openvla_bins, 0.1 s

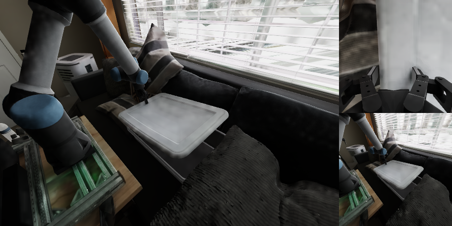R -186 -84 1002, 19 84 51, 67 27 -69, 57. Camera 782, -6 -78 -62

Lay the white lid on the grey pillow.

130 123 115 128 128 128 51
